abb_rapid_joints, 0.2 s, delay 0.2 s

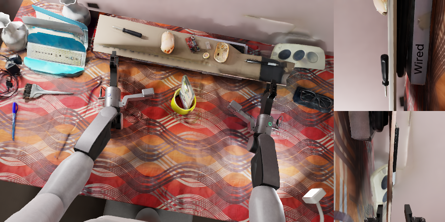R joints 12 21 -10 -54 -65 4 -24, 616 -376 55, 99 -15 0, 0 0 100, 31. L joints -13 10 23 -58 64 23 24, 610 245 56, 98 20 0, 0 -1 -100, 32. Camera 156 18 850, 33 -1 -95, 17 -98 7
T_ROB_R: MoveAbsJ [12.5,20.8,-9.7,-54.1,-65.1,3.9,-23.8], vmax, fine, tool0;
T_ROB_R: g_MoveTo 30.8;
T_ROB_L: MoveAbsJ [-13.4,10.3,23.2,-58.3,63.9,22.8,23.8], vmax, fine, tool0;
T_ROB_L: g_MoveTo 31.9;

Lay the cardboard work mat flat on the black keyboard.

T_ROB_R: MoveAbsJ [2.9,23.6,-7.1,-69.6,-63.6,7.0,-18.0], vmax, fine, tool0;
T_ROB_R: g_MoveTo 31.5;
T_ROB_L: MoveAbsJ [-5.6,14.4,23.5,-73.6,65.2,27.0,17.6], vmax, fine, tool0;
T_ROB_L: g_MoveTo 32.0;
